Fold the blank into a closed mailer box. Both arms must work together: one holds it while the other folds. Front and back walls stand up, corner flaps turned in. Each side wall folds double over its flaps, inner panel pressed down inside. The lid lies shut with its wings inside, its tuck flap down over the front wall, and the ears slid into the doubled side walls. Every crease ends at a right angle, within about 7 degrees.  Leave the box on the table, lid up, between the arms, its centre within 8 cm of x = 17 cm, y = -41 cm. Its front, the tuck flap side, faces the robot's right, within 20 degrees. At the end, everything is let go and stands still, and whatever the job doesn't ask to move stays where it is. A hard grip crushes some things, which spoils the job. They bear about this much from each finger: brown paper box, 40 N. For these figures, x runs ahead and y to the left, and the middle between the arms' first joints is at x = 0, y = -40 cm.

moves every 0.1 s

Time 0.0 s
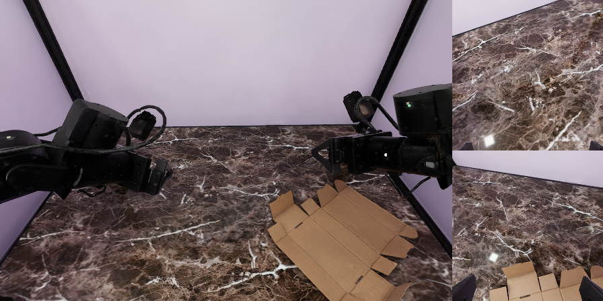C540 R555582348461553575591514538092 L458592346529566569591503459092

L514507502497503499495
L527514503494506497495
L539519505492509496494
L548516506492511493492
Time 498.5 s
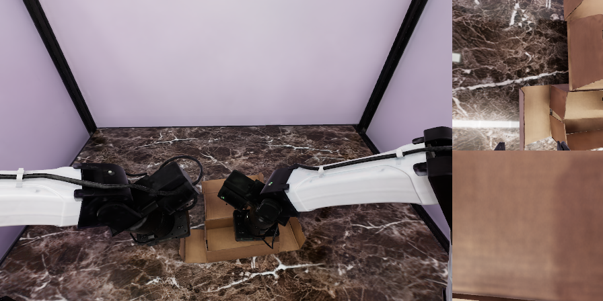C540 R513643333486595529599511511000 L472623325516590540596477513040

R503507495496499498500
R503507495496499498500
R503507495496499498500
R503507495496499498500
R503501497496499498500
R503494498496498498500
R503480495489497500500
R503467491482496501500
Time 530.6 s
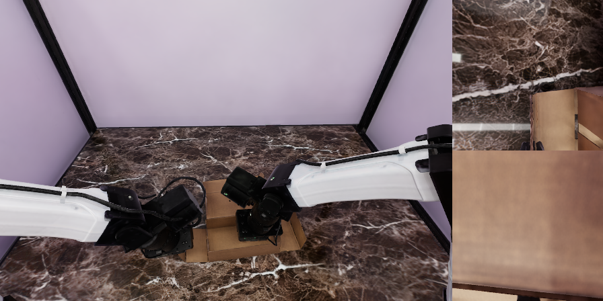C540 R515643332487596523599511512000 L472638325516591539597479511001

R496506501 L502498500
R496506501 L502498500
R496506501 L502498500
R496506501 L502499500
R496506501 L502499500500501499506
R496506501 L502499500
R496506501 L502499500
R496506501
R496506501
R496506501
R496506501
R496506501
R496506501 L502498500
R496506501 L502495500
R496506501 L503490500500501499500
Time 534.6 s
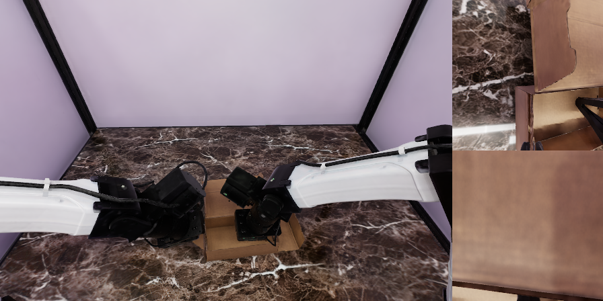C540 R514643332485596524598512513000 L483627327534585541591459510001

R500506499 L504497500
R500506499 L502497500
R500506499 L502497500
R500506500 L502497500
R500506500 L502497500
R500506500 L502497500
R500506500 L502498500
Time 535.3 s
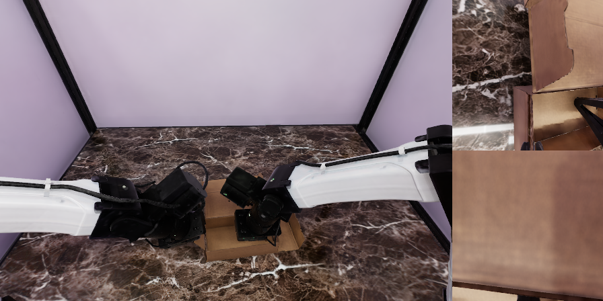C540 R514643332485596524598512513000 L484627327534585541590459510001

R500506500 L501498501
R500506500 L501498501
R501506500 L501498501
R500506500 L501498501
R500506500
R501507500
R501507500
R500506500 L500500501
R500507500 L500501501
R501507500 L501501501500500500514
R501507500 L501502501501500500505
R501506500 L500502501
R501506499 L492510500499499503500
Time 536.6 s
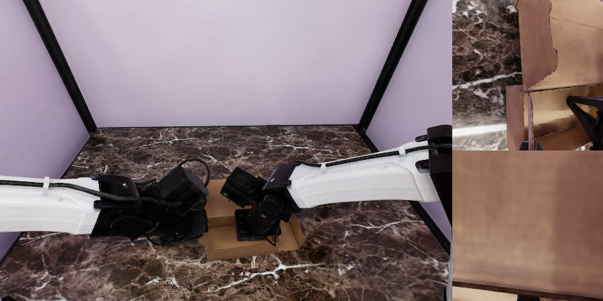C540 R514643332485596524598512513000 L485625327536584541590457509003

R501507499 L495508501500499501505
R501507499 L496508501500500501506
R501506499 L496507501500500499511
R501506499 L494507500500500498509
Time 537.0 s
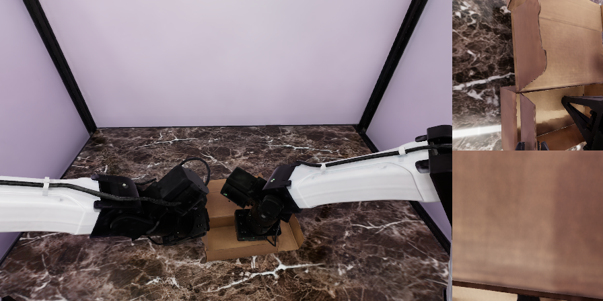C540 R514643332485596524598512513000 L487625327539582542588454508011

R501506499 L494503499500499494515
R501506499 L494497497499499490511
R501506499 L497491499500499484509
R501506499 L498489501501498480500
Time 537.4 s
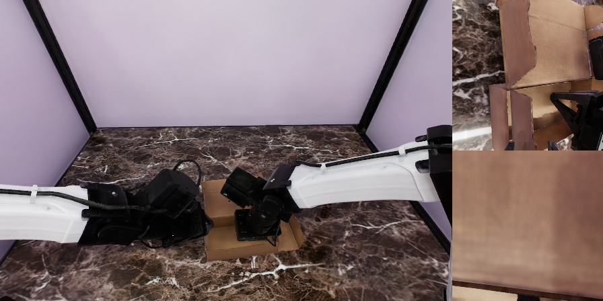C540 R514643332485596524598512513000 L488623326549576542582443506025

R501506499 L500495502500498481500
R501506500 L503498502499498482500
R501506499 L506500502499498487500
R501506499 L506502502498498491500
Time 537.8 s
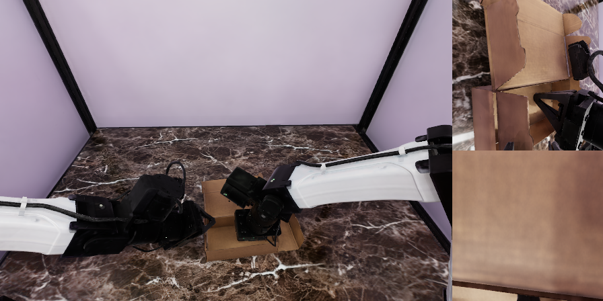C540 R514643332485596524598512513000 L490621327561566544572430504026

R501506499 L506504503498498494500
R501506499 L505509502497498496500
R501506500 L503516500496498500500
R501506499 L501521499496498502500
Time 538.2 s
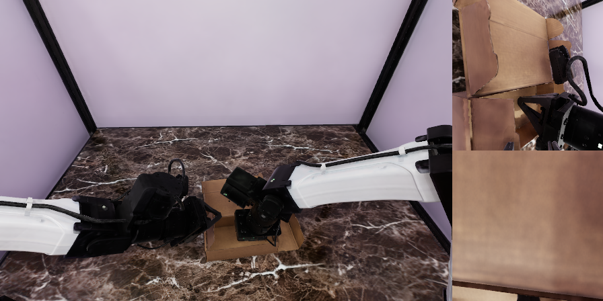C540 R513643332485596524598512513000 L494619328566560545566425503026

R501506499 L498523498495498503500
R501506500 L497522499496498503500
R501506499 L495522498496498504495
R501506499 L494523497496498504495
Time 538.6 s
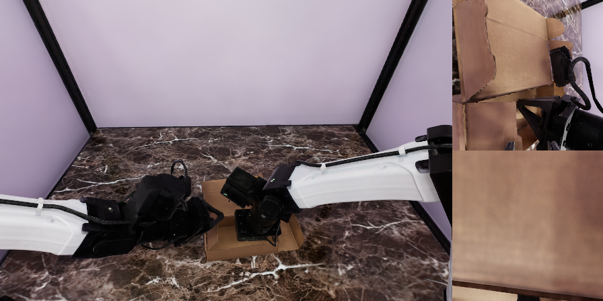C540 R513643332485596524598512513000 L495620329567559546565424503023

R501506499 L493524496495498505495
R501506500 L493523496495498505500
R501506499 L489517495495498508505
R501506499 L484511495495498511506
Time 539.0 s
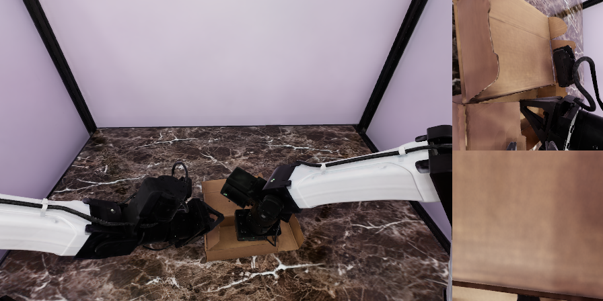C540 R513643332485596524598512513000 L495621329566560545566425504024

R501506500 L479510494495498515520
R501506499 L477507495495498517517
R501506499 L479502497496498515511
R501506499 L482506498497498515509
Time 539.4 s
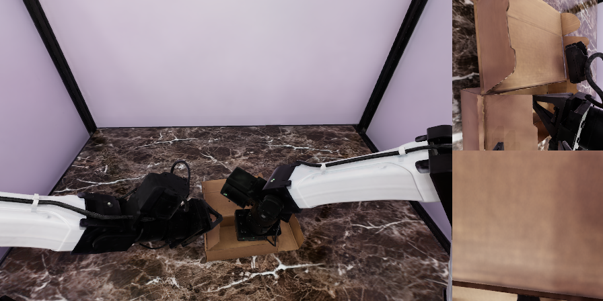C540 R513643332485596524598512513000 L492622328561567543572431506043

R501506499 L483513498497498515508
R501506499 L484517499498498516505
R501506499 L486519499498498516500
R501506499 L487519499498498515500
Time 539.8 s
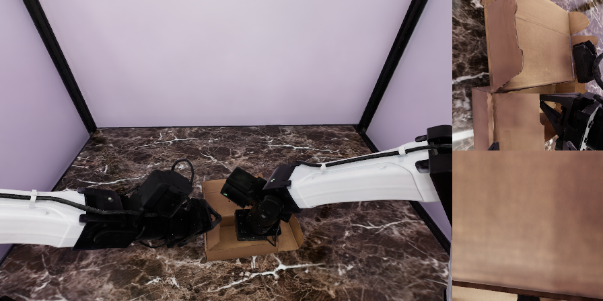C540 R513643332485596524598512513000 L491622327556571543576436507049

R501506499 L488518499498498513500
R501506499 L487515500498498511500
R501506500 L489512500499498509500
R501506499 L490510500499498508500
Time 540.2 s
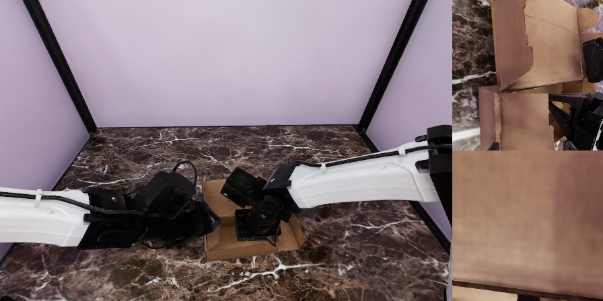C540 R513643332485596524598512513000 L490624327553573542579439507049

R501506499 L490510500499498508500
R501506499 L491509500499498507500
R501506499 L493508500499499505500
R501506499 L495505499499500503500
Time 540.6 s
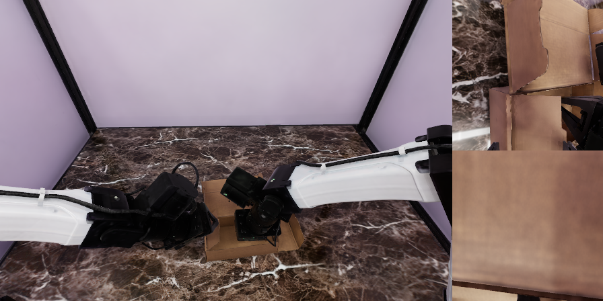C540 R513643332485596524598512513000 L488626327548576543582443509049

R501506499 L498503499
R501506499
R501506499
R501506499
R501506499
R501500500499501499500
R501494500499502499500
R502480499500502500500
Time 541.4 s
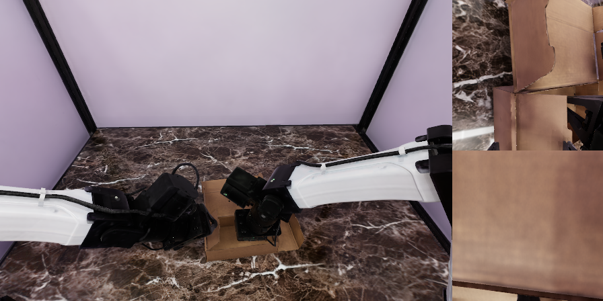C540 R514643332485596524598512512000 L487627327547577542583444509049

R503465497501502501500
R503463497
R507450499504501503514 L500500501500500502500
R508438502507501507509 L500501501499500504500
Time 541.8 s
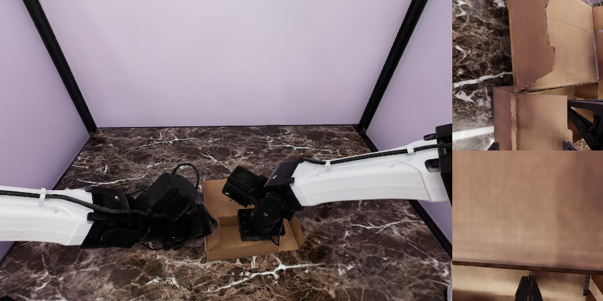C540 R516640331487597523599511511007 L488627327547577542583445508049

R511433503509501509506 L500502501499500505500
R524440505510501509511 L499503501499499508500
R538455505509502506513 L497506500499499511500
R547468506508502504510 L497507499499499513500
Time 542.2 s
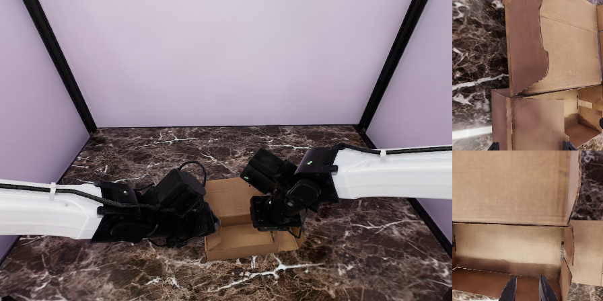C540 R522626330480594528598518510022 L489627328543580541586449509049

R533474509507501503500 L496506498499500511500
R528477511507499504515 L494507497499500511500
R524481510506498505514 L493507498499499512500
R527486508505498505509 L494507498499499512500
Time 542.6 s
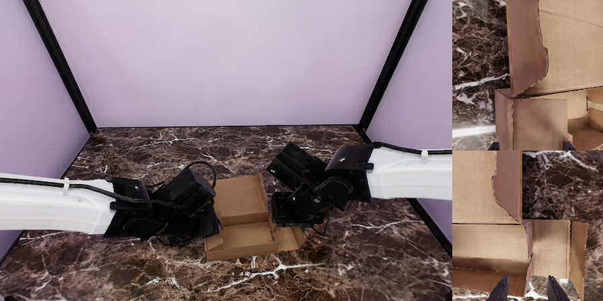C540 R533625331480593531598519508036 L489628328537584540590456509049

R522483508504498506500 L495507498499499511500
R513483507505497506505 L493509497499499513496
R508486506504496505505 L493510498499499515500
R505488504504496504500 L494509498500499514500
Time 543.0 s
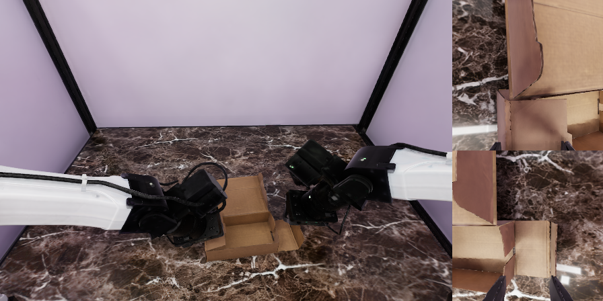C540 R539625332478592531598521508040 L490630328529587539593465510046

R505488505504497504505 L492509498500499513500
R504487505504497504500 L490509497499499512500
R505486505504497504500 L491507498499499512500
R504486505505497504500 L493506498500499511500
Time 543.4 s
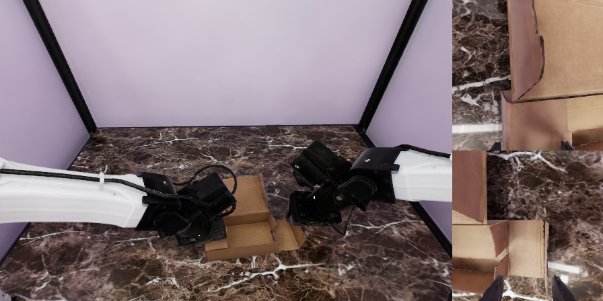C540 R542626332478592531597521508044 L490633328521590538596473510046

R502485505505497504500 L492508498500499512495
R499485504505498504500 L491509497500499513495
R497484505504498504500 L491507498500499510500
R497484505504498504500 L491505498500499508500
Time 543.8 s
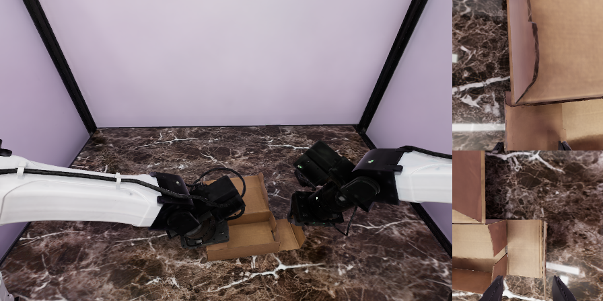C540 R542626332477592531597521509044 L490635328515591538598480510042

R498485504504498503500 L490502498500499506500
R498485504504498503500 L492500498501499505500
R498486504504499503500 L493500499501499504500
R498489504503499502500 L493500499501499504500
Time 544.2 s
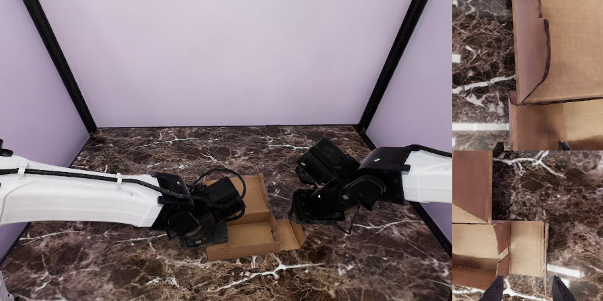C540 R542623333475591533597523511044 L489635328513592538598482510042

R498493503 L494500499500499503500
R498496502 L496500499
R498497502 L498500499
R498497502
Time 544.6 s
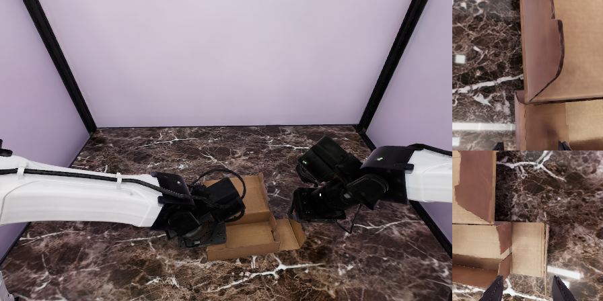C540 R542622333474590534597523511044 L488635328511592538598485510042

R498498501
hold
hold
hold
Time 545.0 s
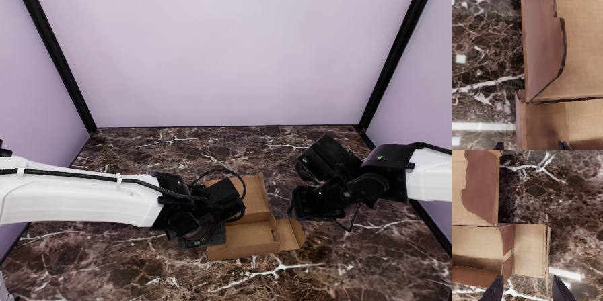C540 R542622334474590534596524512044 L488635327510592538598485510042

hold
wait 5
L501502501501500503500
L501505501502500506500
L500507502502500509495
